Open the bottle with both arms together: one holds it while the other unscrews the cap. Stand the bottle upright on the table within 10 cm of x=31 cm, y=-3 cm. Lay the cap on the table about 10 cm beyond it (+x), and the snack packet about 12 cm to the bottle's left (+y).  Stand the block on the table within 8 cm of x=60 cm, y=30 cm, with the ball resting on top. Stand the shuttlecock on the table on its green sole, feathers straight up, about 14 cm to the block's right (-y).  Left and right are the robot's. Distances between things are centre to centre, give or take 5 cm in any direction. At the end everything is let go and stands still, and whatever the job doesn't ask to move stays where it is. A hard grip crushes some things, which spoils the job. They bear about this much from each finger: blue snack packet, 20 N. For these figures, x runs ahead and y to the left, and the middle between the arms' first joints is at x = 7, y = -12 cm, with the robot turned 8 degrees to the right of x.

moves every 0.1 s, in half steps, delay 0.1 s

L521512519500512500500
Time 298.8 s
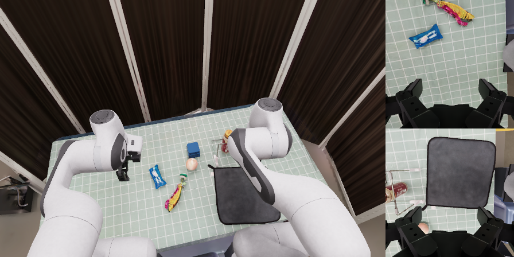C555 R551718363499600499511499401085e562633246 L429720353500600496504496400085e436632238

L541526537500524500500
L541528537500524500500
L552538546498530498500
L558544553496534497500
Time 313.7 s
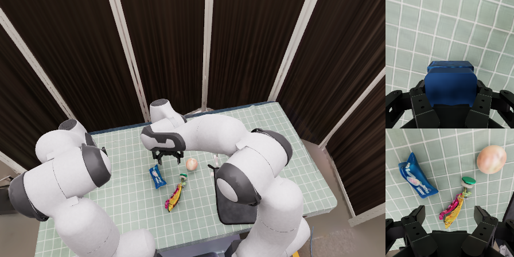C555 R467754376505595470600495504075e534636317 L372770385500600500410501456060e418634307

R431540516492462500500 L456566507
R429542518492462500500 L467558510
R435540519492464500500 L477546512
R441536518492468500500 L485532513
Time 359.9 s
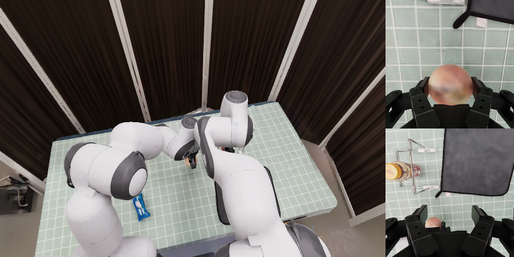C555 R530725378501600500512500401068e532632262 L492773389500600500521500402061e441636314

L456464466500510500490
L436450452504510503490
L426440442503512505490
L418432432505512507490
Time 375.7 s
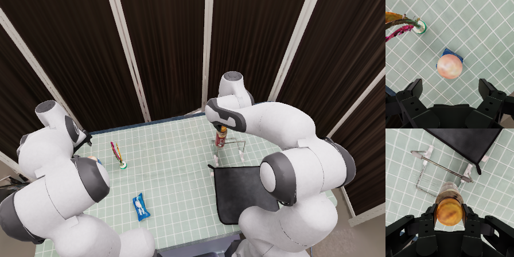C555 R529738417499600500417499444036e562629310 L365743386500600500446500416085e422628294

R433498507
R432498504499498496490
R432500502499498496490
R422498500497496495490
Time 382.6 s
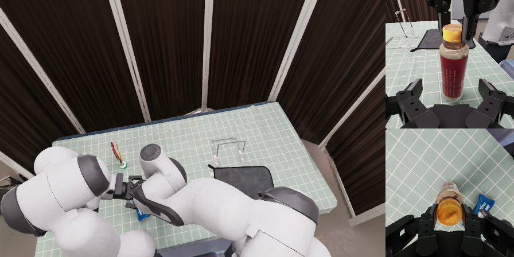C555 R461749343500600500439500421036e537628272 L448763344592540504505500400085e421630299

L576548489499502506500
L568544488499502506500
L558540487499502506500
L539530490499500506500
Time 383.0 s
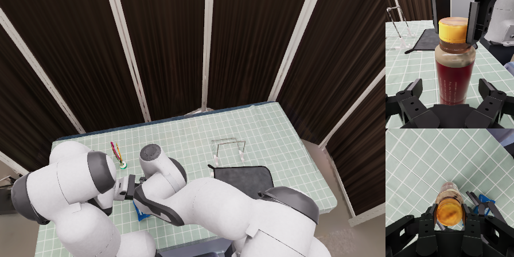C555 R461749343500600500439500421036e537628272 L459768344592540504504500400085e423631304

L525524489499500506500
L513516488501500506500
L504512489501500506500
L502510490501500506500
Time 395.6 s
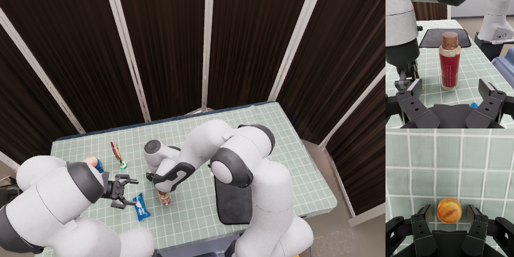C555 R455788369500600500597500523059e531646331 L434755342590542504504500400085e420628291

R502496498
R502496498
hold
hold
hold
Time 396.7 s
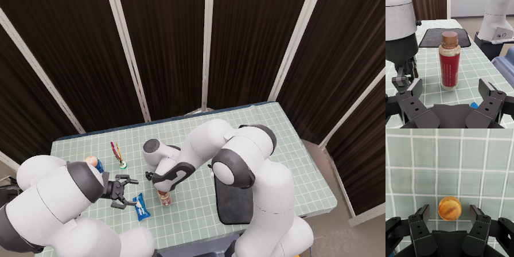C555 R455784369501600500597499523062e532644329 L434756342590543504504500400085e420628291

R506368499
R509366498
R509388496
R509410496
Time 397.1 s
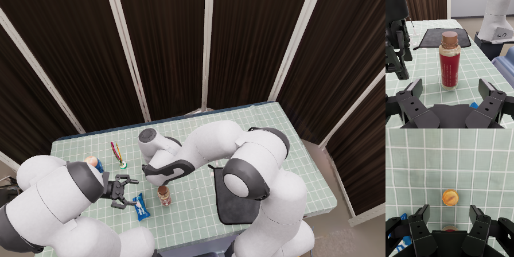C555 R455765370501600501597499522062e537636319 L434756342590542504504500400085e420628291

R507450495
R505480497
R501500496495498505500
R499506496495498505500
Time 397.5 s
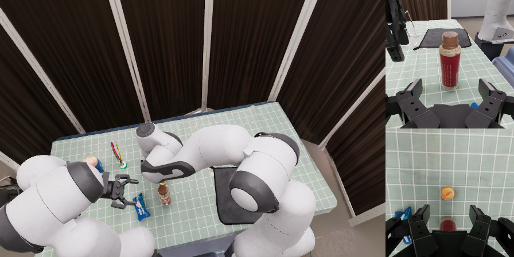C555 R456755370502600502597498523062e539632312 L434756342590542504504500400085e420628291

R496506497495500505500
R494502501
R491500502
R491500502
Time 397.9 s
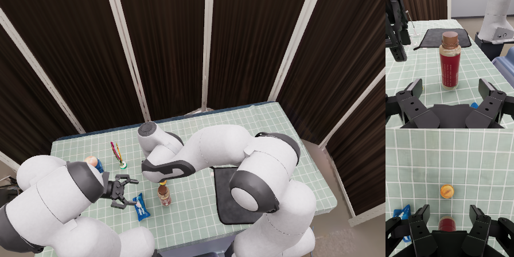C555 R457756369501600500597499523062e540632312 L434756342590542504504500400085e420628291

R492502500
R494502501
R496504499
R498504500
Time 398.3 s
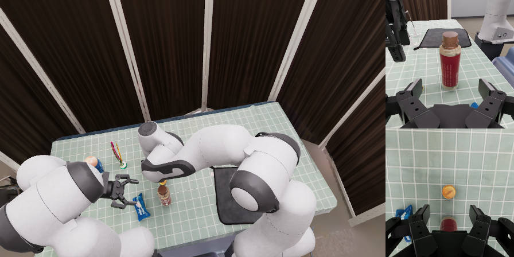C555 R456756369500600500597500523062e540632312 L434756342590542504504500400085e420628291

hold
hold
hold
hold
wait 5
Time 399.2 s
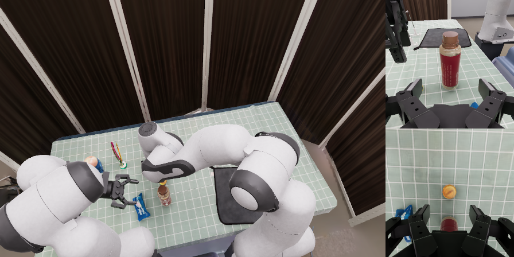C555 R456756369500600500597500523062e540632312 L433756342590542504504500400085e420628291

hold
hold
hold
hold
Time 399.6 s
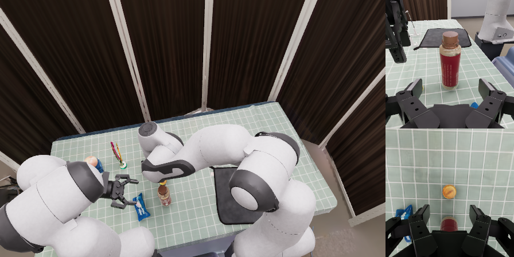C555 R456756369500600500597500523062e540632312 L434756342590542504504500400085e420628291

hold
hold
hold
hold
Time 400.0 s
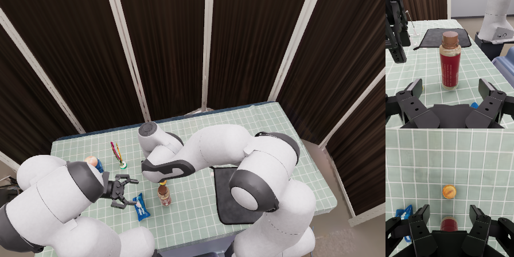C555 R456756369500600500597500523062e540632312 L434756342590542504504500400085e420628291

hold
hold
hold
hold
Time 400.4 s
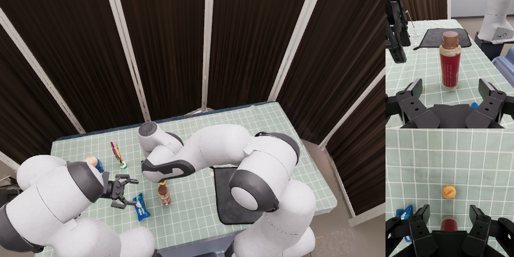C555 R456756369500600500597500523062e540632312 L434756342590542504504500400085e420628291

done
